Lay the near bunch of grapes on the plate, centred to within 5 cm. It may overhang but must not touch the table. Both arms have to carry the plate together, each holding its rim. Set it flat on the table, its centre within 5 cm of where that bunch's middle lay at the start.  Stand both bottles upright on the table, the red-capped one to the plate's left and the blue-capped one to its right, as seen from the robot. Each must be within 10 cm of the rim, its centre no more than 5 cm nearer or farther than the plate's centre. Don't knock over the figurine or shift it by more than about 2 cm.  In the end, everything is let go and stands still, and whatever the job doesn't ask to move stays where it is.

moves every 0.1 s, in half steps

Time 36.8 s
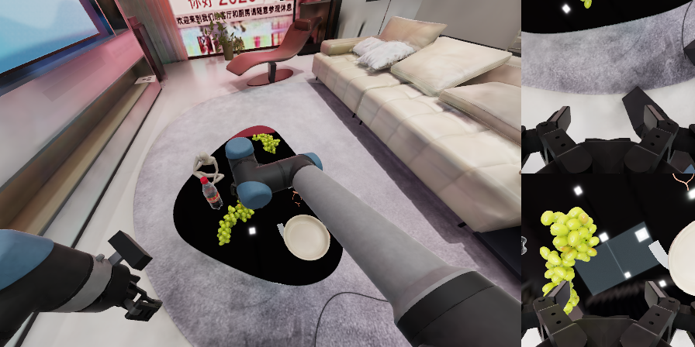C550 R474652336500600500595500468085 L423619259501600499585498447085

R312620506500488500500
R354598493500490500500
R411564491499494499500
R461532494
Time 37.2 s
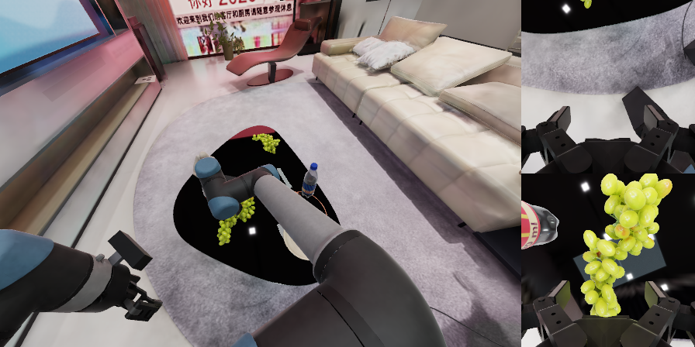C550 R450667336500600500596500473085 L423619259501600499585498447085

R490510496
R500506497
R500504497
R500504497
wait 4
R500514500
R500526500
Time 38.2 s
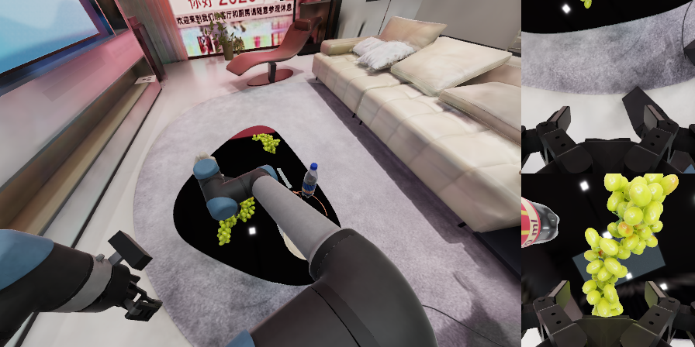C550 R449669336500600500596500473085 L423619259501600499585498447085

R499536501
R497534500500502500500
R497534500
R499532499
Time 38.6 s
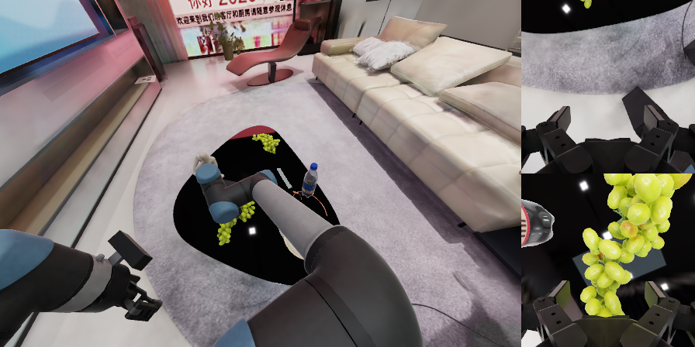C550 R449675336500600500596500472085 L423619259501600499585498447085

R500534500
R500534500
R500536500
R500534500
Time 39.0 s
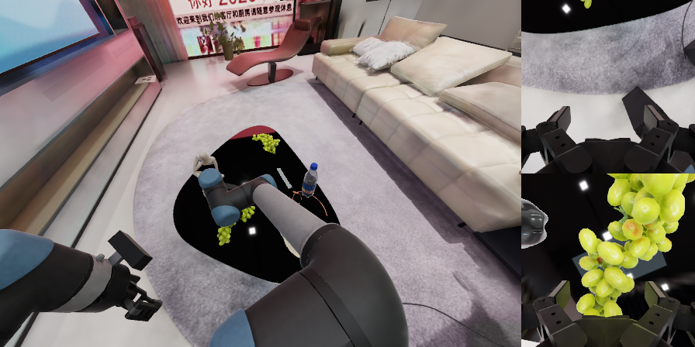C550 R449680336500600500596500472085 L423619259501600499585498447085

R500532500
R500530500
R501526499
R500524497
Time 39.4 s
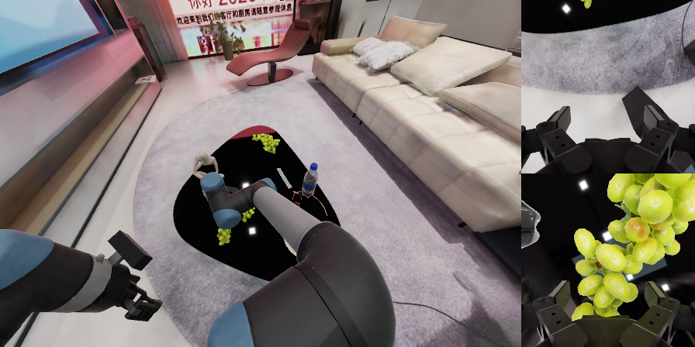C550 R449686336500600500596500472085 L423619259501600499585498447085

R500514497500502500460
R500506500500502500460
R500500500500500500460
R500498500500500500460
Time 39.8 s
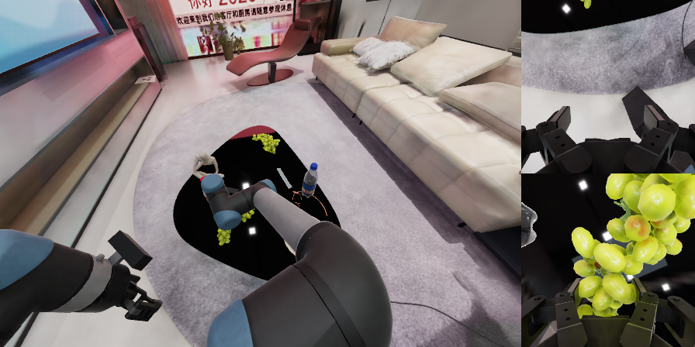C550 R449687336500600500596500472055 L423619259501600499585498447085

R500498500500500500460
R500498500500500500460
R500498500500500500460
R500498500500500500460
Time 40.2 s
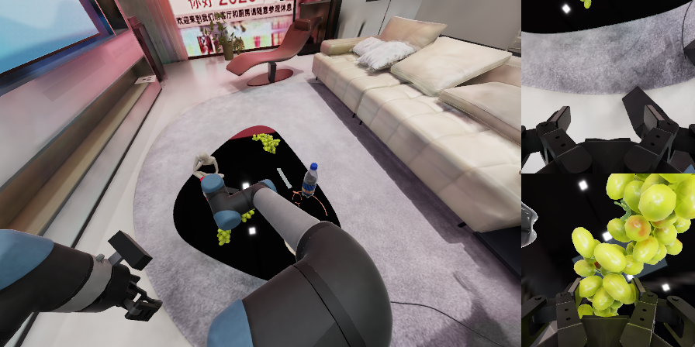C550 R449687336500600500596500472055 L423619259501600499585498447085

R500496500
R500496500
R500486500
R500476500
R500466500
R500462503
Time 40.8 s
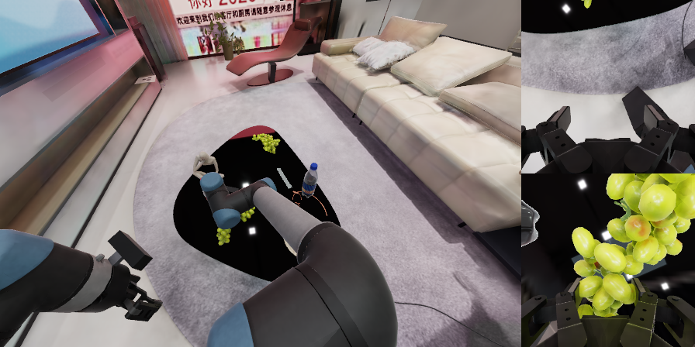C550 R449685335501600499596499472055 L423619259501600499585498447085

R498460504
R498460504
R498458504
R498458504
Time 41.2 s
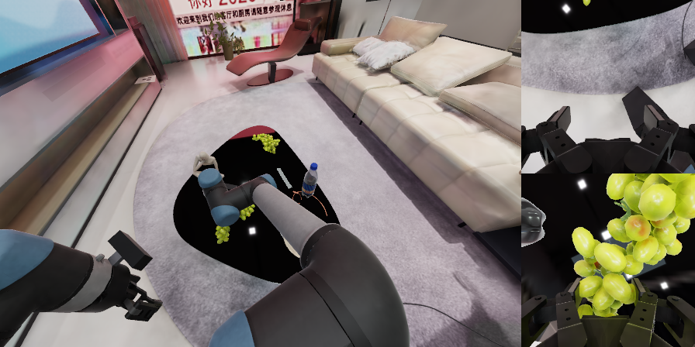C550 R449679335501600499596499472055 L423619259501600499585498447085

R498456504
R498458504
R498468504
R498478504
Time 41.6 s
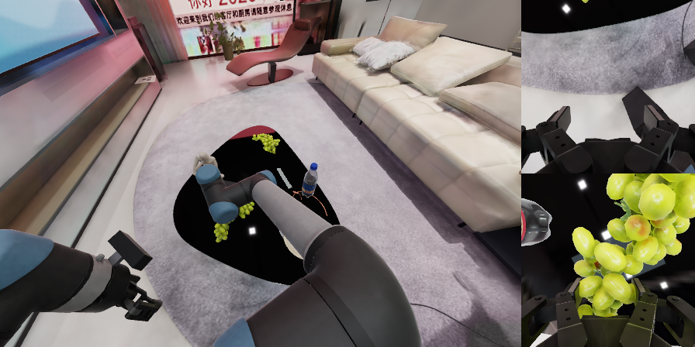C550 R449675335501600499596499472055 L423619259501600499585498447085

R498486504
R498486504
R498490504
R500494503
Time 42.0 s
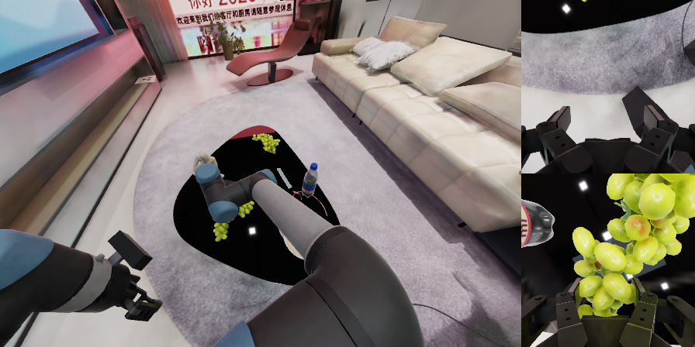C550 R449674336501600500596499472055 L423619259501600499585498447085

hold
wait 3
R510500502
R537496504500496500490
R576490507500492503490
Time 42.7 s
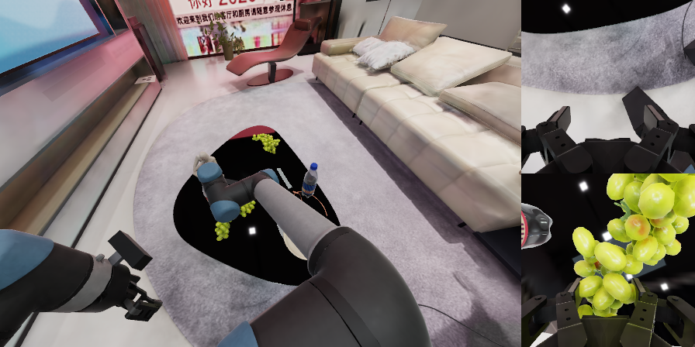C550 R451673336500600500596500472055 L423619259501600499585498447085

R619486508500486503490
R650484503498484504490
R673484492500480503490
R686486477498480504490
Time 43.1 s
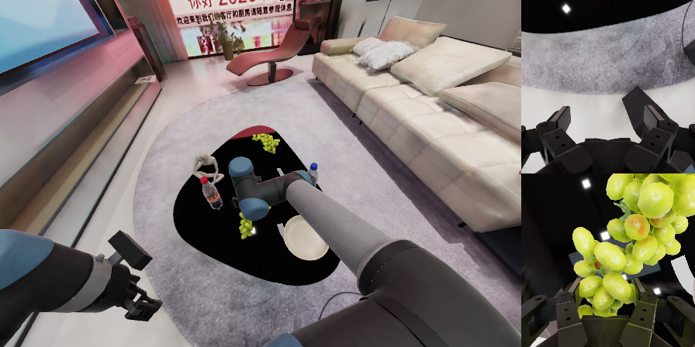C550 R479670336498600500599502483055 L423619259501600499585498447085

R692490460501478504490
R686496446500478506490
R675500432503478506490
R657506424503478506490
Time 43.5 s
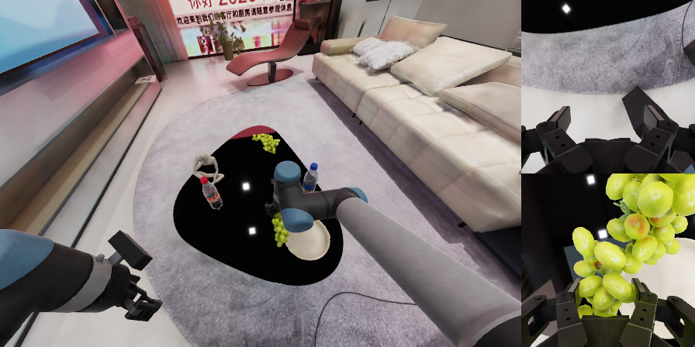C550 R512668327495600500600505497055 L423619259501600499585498447085

R638510418504480504490
R613514422503482503490
R588514430503484503490
R561514445501488501490
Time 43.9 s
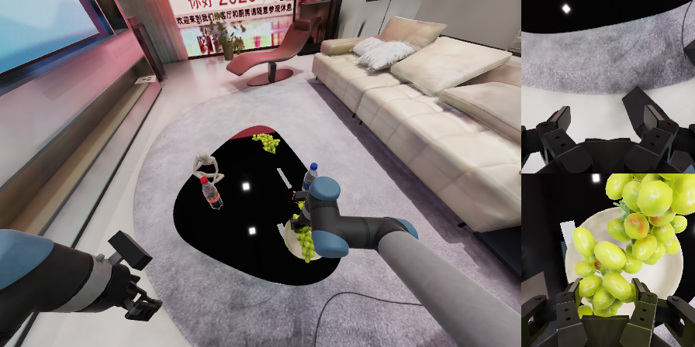C550 R532670314493600502599507508055 L423619259501600499585498447085

R536510463501492501490
R516506482
R504504493
R499504499
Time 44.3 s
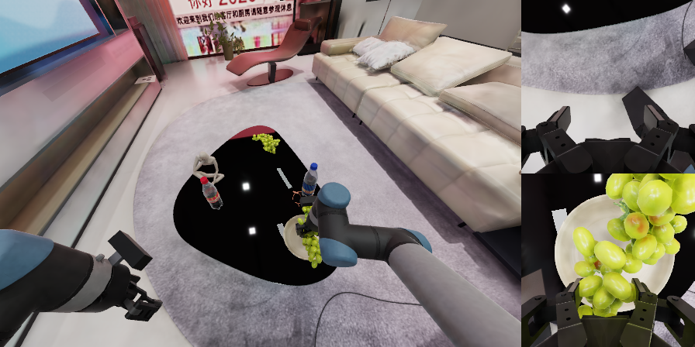C550 R535671310493600502599507511055 L423619259501600499585498447085

R499504499
R499504499
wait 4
R499510499503502500490
R499520499506502500490
R497526497506504500490
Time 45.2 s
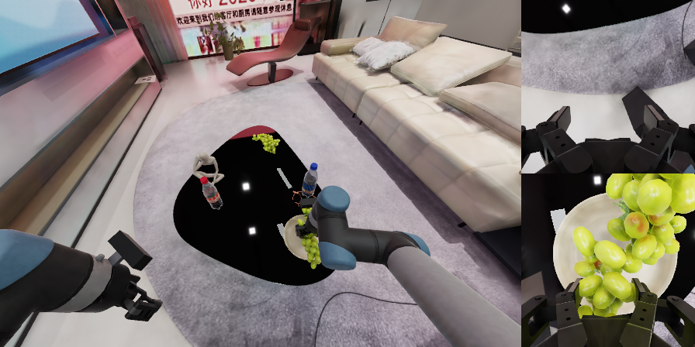C550 R535673310493600504599507510055 L423619259501600499585498447085

R499524499
R499520499
R500518500
R500510500
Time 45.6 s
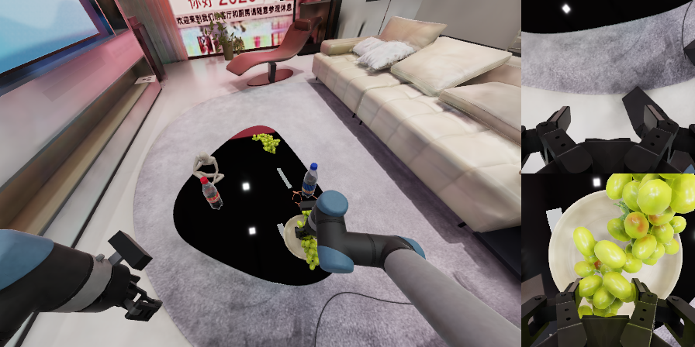C550 R535677310493600505599507509055 L423619259501600499585498447085

R500504500
R500500500501500501531
R500500500501500501531
R501500499500500500531
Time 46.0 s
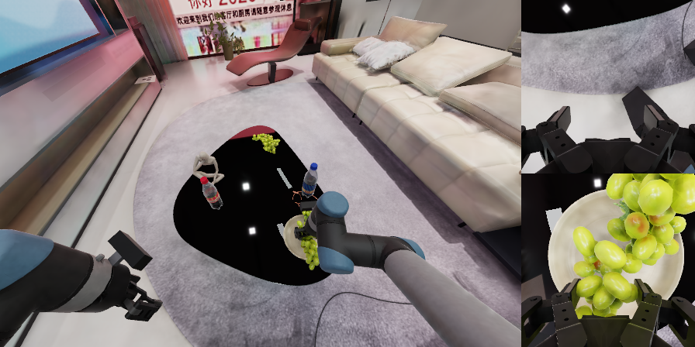C550 R535677310492600505599507509067 L423619259501600499585498447085

R501500499500500500524
R500500500501500499512
hold
R500488500
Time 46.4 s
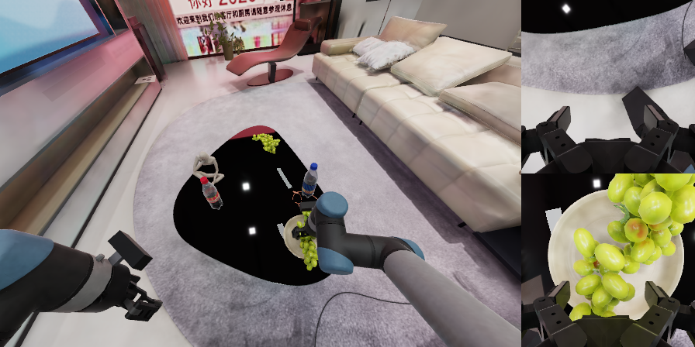C550 R535677310493600506599507509085 L423619259501600499585498447085

R501478499
R501468501
R500468503
R500468503
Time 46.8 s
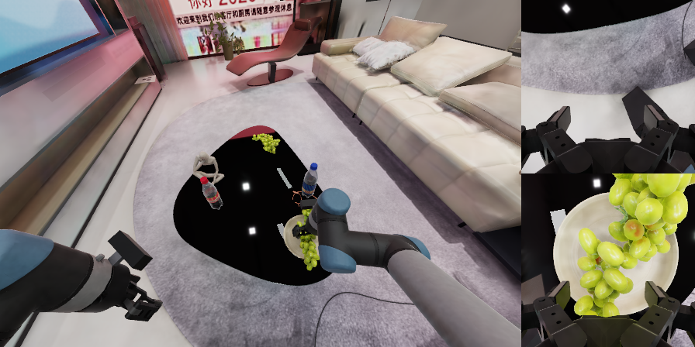C550 R535672310493600505599507509085 L423619259501600499585498447085

R501468501
R503466503
R504466502
R508468503
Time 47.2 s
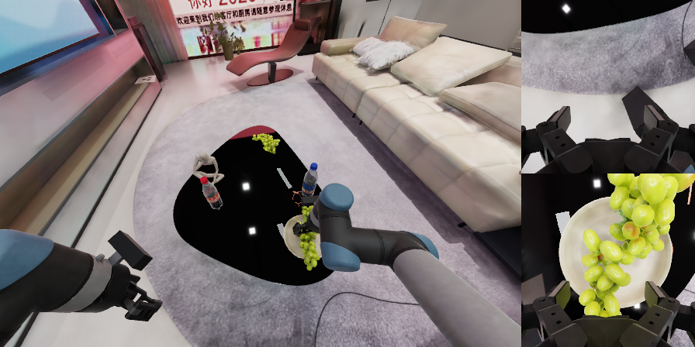C550 R535667310493600505599507509085 L423619259501600499585498447085

R511470503
R517472503
R518472502
R520472503
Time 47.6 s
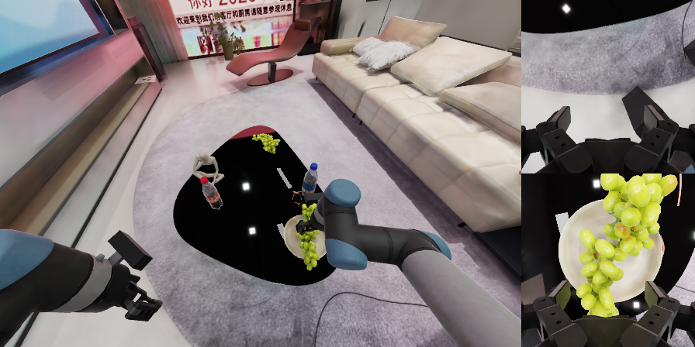C550 R538662309493600505599507509085 L423619259501600499585498447085

R520472503
R514482503
R507490502
hold
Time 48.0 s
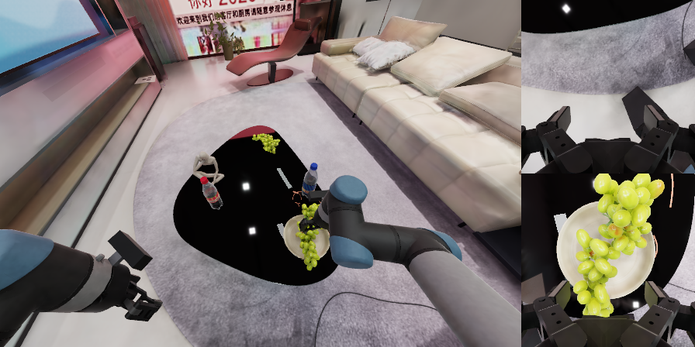C550 R540660310493600505599507509085 L423619259501600499585498447085

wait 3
R516508502498506504500
R554530501495520513500
R599556499492538521500
R626570490492548527500
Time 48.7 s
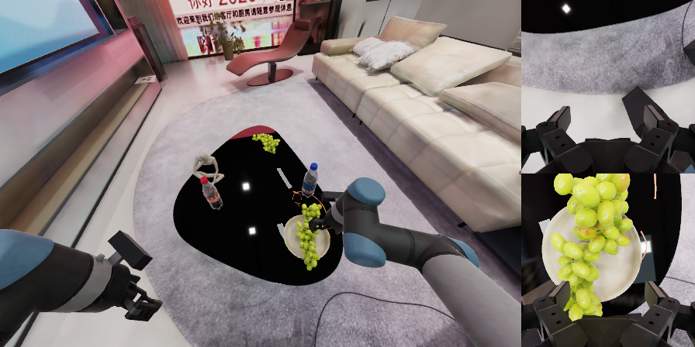C550 R551665310485599505599515494085 L423619259501600499585498447085

R621566484494548528500
R587548483497534523500
R541526491497518511500
R509510495
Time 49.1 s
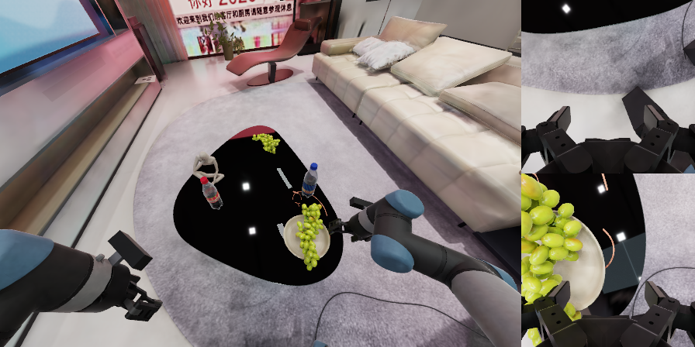C550 R565672308475597507593526475085 L423619259501600499585498447085

R497506497
R499504499
R499504499
R497504497
R499504499
hold
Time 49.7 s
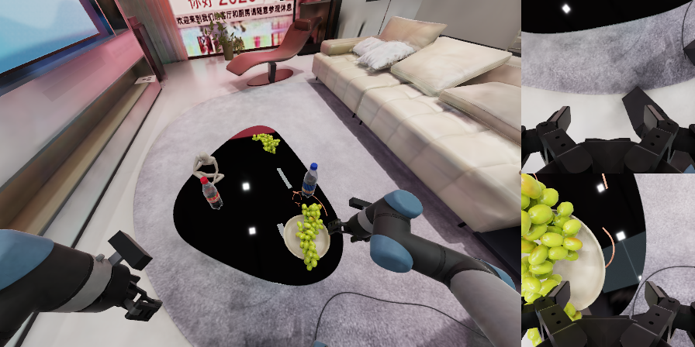C550 R565672308475597506593526475085 L423619259501600499585498447085

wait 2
L503502506
L510506519503498500500
L522514540504496499500
L536522560509494497500
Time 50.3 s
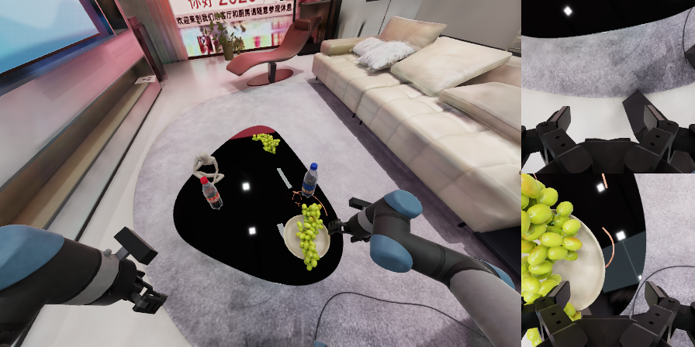C550 R565672308475597506593526475085 L425620262502600500585499448085

L549532580510494496500
L562540593513492496500
L574548603514490495500
L585556606514488492500
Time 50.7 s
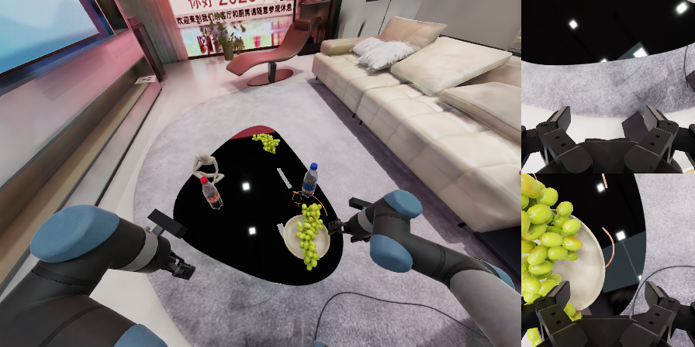C550 R565673308475597506593526475085 L435627277504600507588500452085

L595564608516488490500
L604570605516486488500
L612574600517486486500
L617578593516486485500
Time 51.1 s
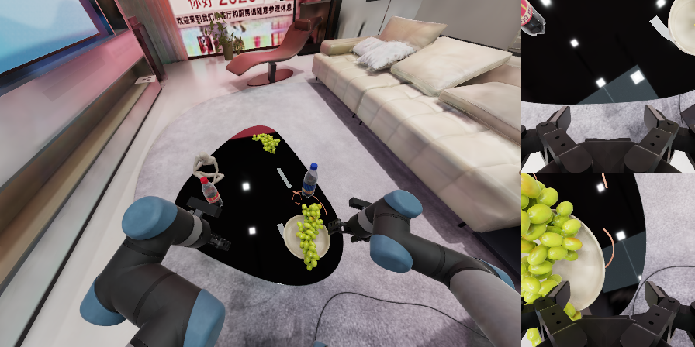C550 R565673308475597506593526475085 L455640298511597520592498460085

L621582583514488483500
L622584572514486483500
L619582558513488482500
L615580545512488480500
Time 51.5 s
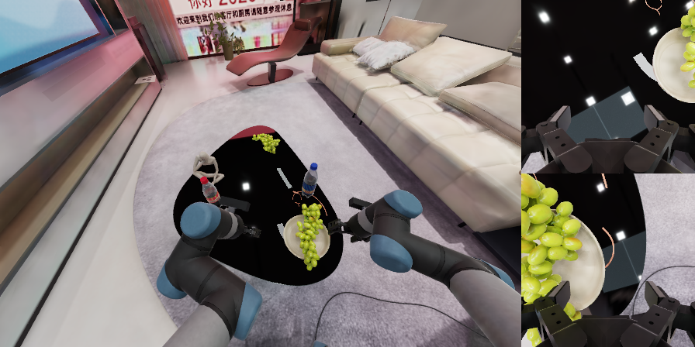C550 R565673308475597506593526475085 L477654311519594530594491467085

L610576533509490480500
L603572523509490480500
L592566515507490482500
L579558507506492483500
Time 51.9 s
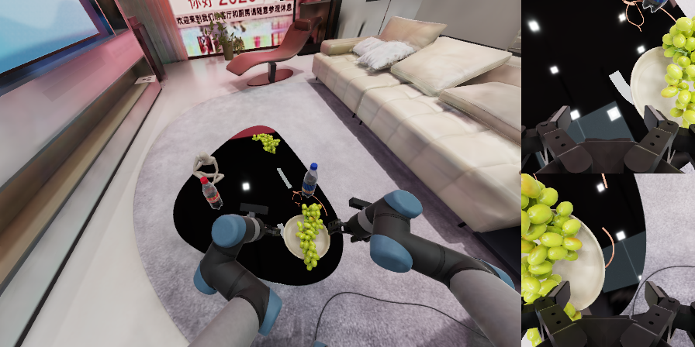C550 R565673308475597506593526475085 L495667315529589536594481473085

L566550503503494486500
L554540498503496489500
L538532497503496492500
L524520496503498494500
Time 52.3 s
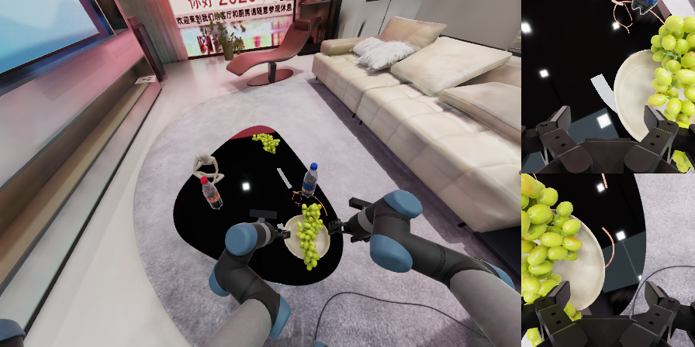C550 R565673308475597506593526475085 L503673315533586539594475475085

L510510499
L504504499
hold
hold
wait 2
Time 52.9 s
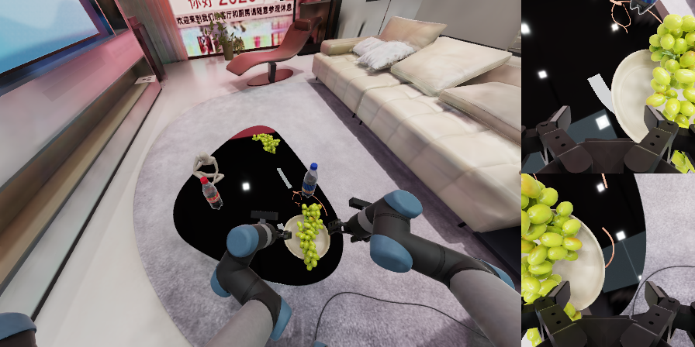C550 R565673308475597506593526475085 L505674315534585539593474475085

R494510500501500499460 L506510503500500500460
R490518501501500499460 L511518506500500500460
R487528501500500500460 L517524509500498500460
R487528501499500501464 L518522510500498500463
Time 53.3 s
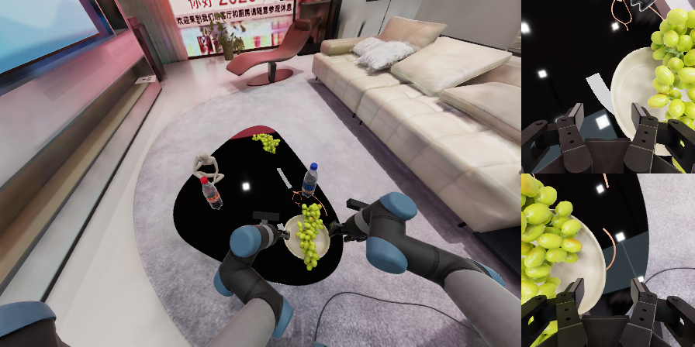C550 R563675309476597507593525475049 L506677316534586539593475475050

R486530503499500501479 L520522512500500500477
R484528501500500500489 L518520513500500500488
R484530501 L518520513
R484530498 L518520513
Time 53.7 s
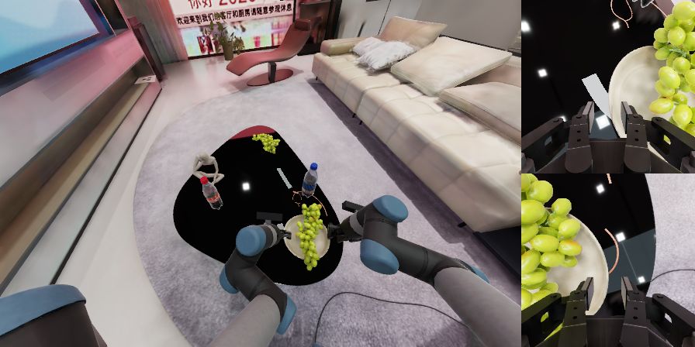C550 R561680309476597507593525475034 L509682317533586539594475476032

R486530500 L520522515
R486530500 L520522515
R489530500 L517522514
R489532500 L514520514
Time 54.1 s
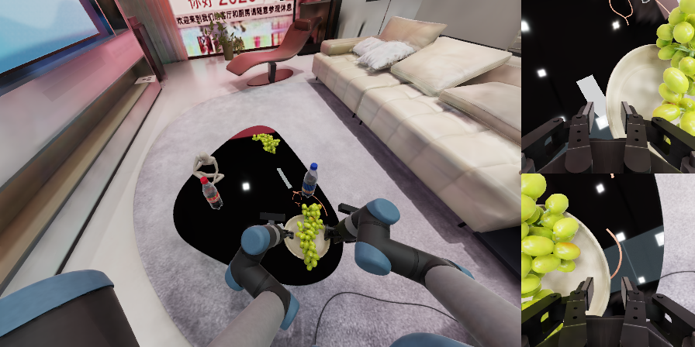C550 R559685310476597507594525475034 L511686319533586539594475476032

R492520497 L510512513
R492520497 L510512513
R492518497 L511512512
R493520498 L510512510
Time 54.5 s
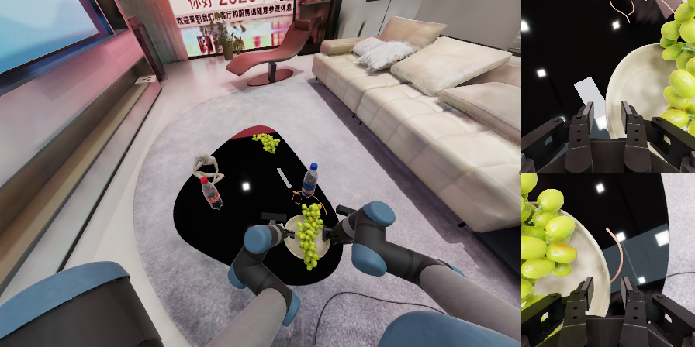C550 R558689310476597507594525475034 L513689321533586539594475476032

R494516497 L507508510
R494514497 L505506509
R494514497 L507508510
R494514497 L507508510
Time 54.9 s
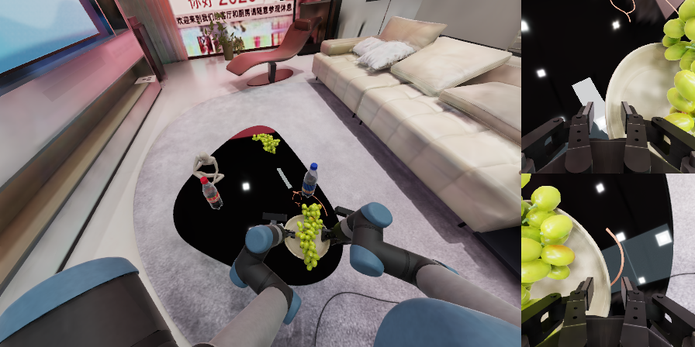C550 R558691310476597507594525475034 L513691321533586539594475476032

R497510497499500501486 L505504509501500499486
R497506497499500501486 L503498506501500499486
R497500497499500501486 L501496504501500499487
L500496503
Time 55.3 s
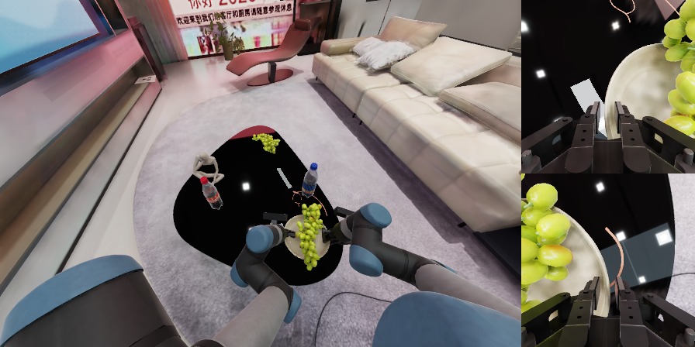C550 R558692310476597506593525475020 L514692322534586539594475476018

R497500497501500501493 L500496503500500500493
R499498499501500501493 L500496503500500500493
R500498500500500500493 L501496501500500500493
L501496501
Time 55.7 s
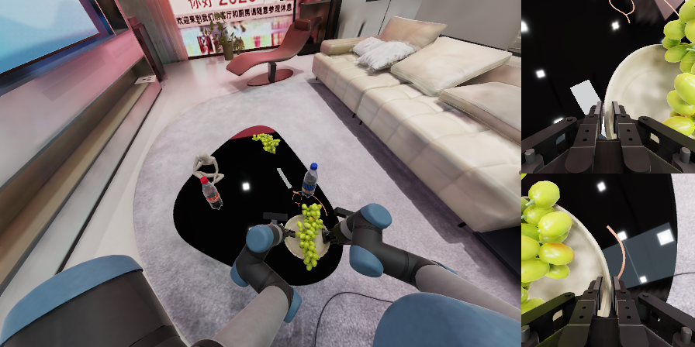C550 R557692310475597506593526475012 L514692322534586539594474475012

L499496501500500500488
L499496501500500500488
R500498500500500500488 L500496500500500500488
R500498500500500500488 L500498500500500500492
